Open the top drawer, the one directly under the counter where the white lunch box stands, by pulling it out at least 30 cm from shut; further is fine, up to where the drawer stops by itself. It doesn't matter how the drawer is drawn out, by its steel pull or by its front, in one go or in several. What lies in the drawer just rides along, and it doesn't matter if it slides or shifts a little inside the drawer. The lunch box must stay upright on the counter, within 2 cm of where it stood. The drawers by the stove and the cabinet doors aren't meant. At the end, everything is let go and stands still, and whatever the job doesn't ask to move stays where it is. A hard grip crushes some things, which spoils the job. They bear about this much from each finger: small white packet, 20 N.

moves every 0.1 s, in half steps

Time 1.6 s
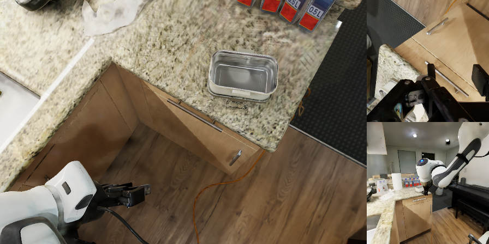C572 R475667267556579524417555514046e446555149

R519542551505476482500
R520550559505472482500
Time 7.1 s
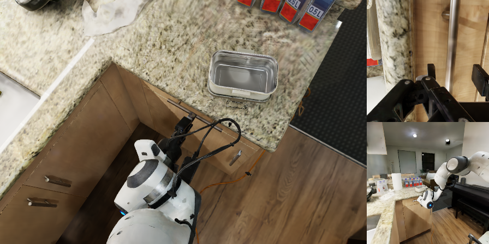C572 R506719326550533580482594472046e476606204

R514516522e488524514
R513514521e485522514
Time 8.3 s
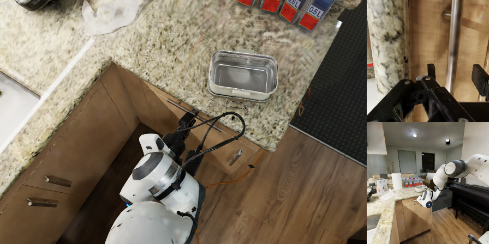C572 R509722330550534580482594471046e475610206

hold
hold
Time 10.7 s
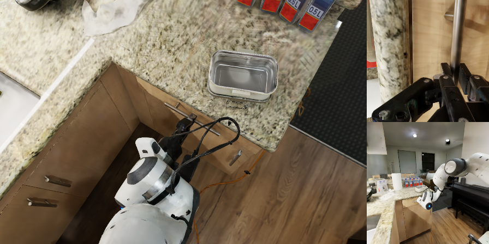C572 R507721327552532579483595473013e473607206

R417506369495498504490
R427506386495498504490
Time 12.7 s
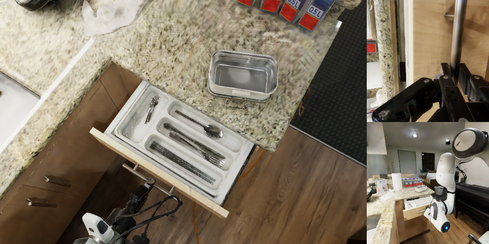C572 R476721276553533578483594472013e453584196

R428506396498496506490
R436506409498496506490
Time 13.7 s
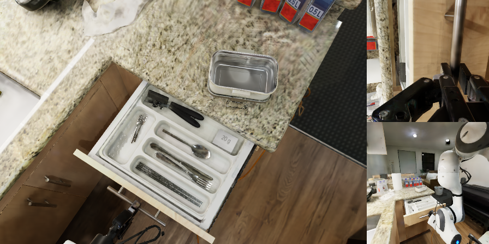C572 R466721261553533578483594472013e448581194

R462508453498494506490
R462508453498494506490
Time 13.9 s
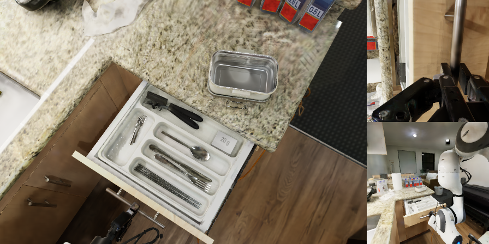C572 R465721259553533578483594472013e447581194

R466508458498494506490
R467508463498494506490
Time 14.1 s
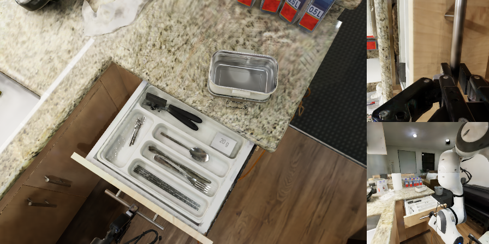C572 R464721258553533578483594472013e447581193

R469508467498494506490
R472508469498494506490
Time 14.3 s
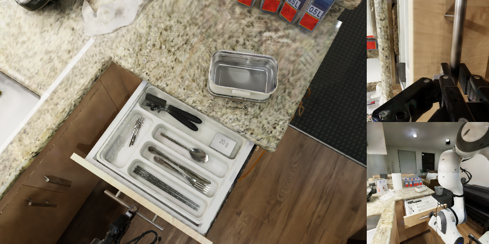C572 R464721258553533578483594472013e447581193

R472508469498494506490
R472508469498494506490
R472508469498494506490
R472508469498494506490
R471506468498494506540
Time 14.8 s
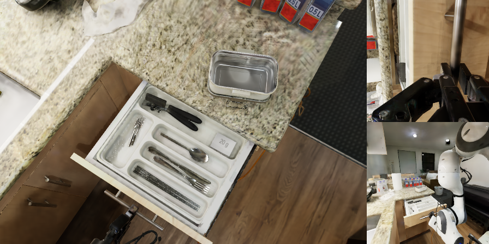C572 R464721258553533578483594471013e447581193

R469504464498494506540
R460496449498494506540
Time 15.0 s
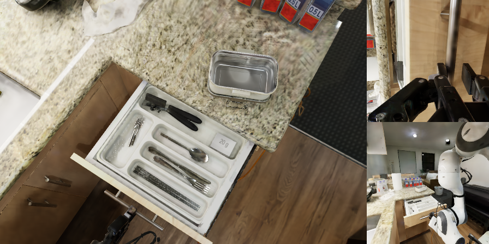C572 R463721257553534578483594470022e447581193

R461484447501496506540
R468478452504498505540
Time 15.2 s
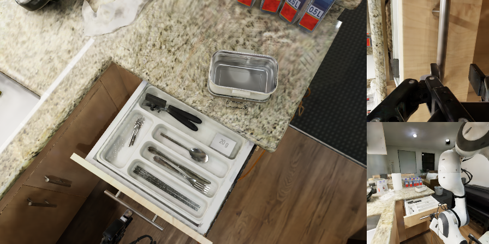C572 R460723253552536578483593468043e445581193

R466458446505498503540
R464440439508498503538
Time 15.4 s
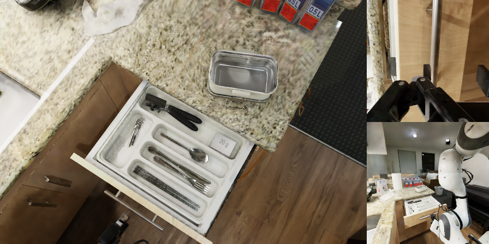C572 R458723250552538577482593467059e444580192

R473440450509498501529
R483446464509498501521
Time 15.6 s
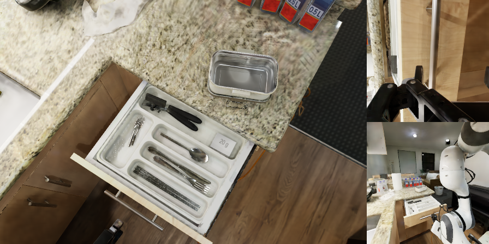C572 R455720247552538577482593467076e443578190

R495456479510498500513
R502464487509498501505
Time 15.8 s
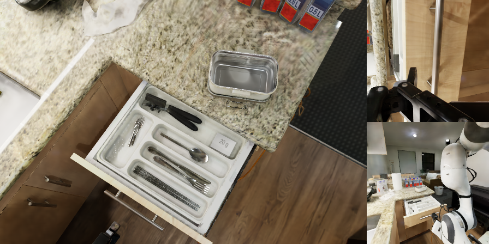C572 R455719246552537577482593467085e442576189

R502472489509498501500
R502474489509498501500
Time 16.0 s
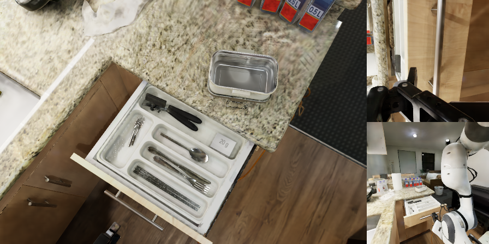C572 R455718246552537577482593468085e442576188

R501476491509498501500
R499482494506498502500
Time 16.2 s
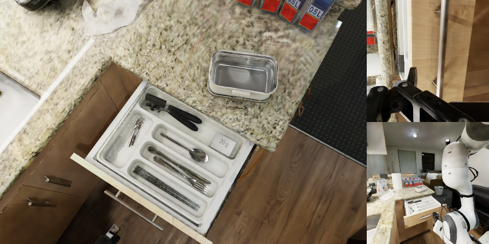C572 R455717245551535578482594470085e442575188

R497490498
R497496501
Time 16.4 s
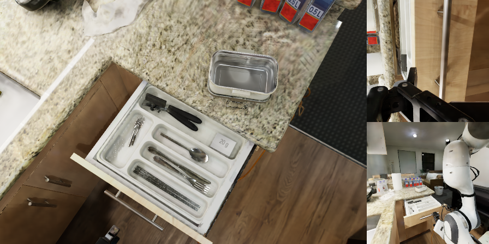C572 R455715244551534579482594471085e442574187

hold
R501504503
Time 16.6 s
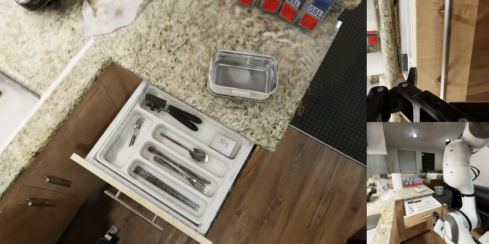C572 R455715244551534579482594471085e442574186

R501504503
R501506503
R501506503
R501506503
R501506503
R501506503
R501506503
R501506503
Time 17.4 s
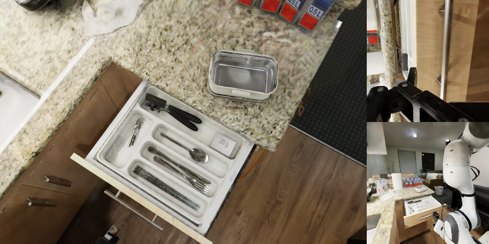C572 R455715245551534579482594471085e442574186

R502506501
R502504501
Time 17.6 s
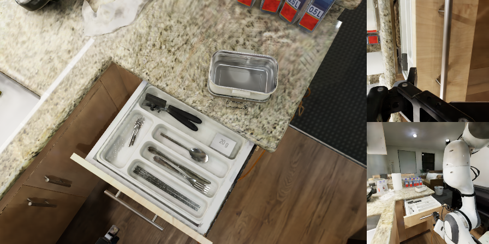C572 R455715245551534579482594471085e442574186

hold
hold
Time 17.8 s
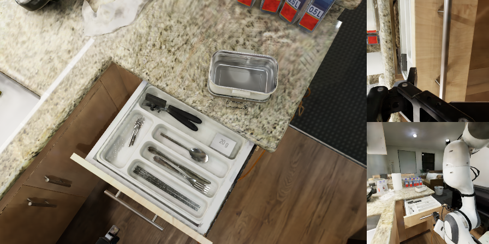C572 R455715245551535579481594471085e442574187

hold
hold
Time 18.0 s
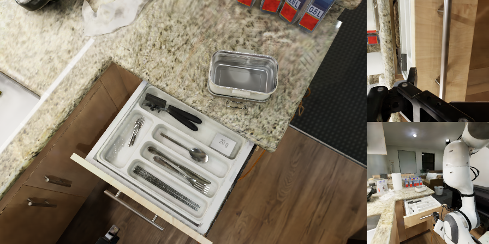C572 R455715245551535579481594471085e442574187

hold
hold
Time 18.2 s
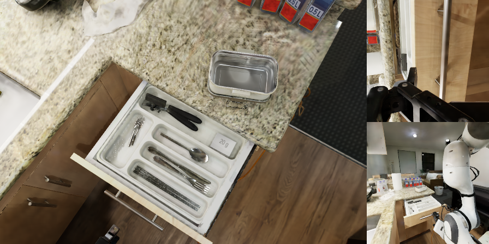C572 R455715245551535579481594471085e442574187

hold
hold
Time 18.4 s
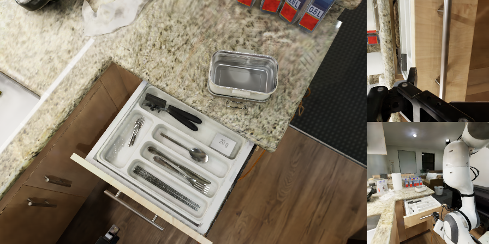C572 R455715245551534579481594471085e442574187

hold
hold
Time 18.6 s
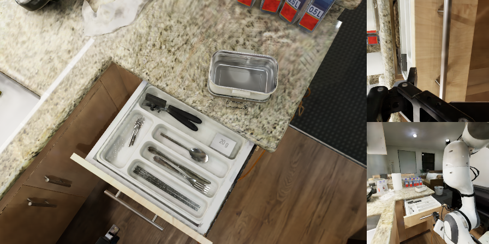C572 R455715245551534579481594471085e442574187

hold
hold
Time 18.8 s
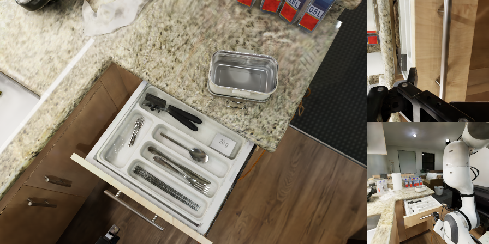C572 R455715245551534579481594471085e442574187

done
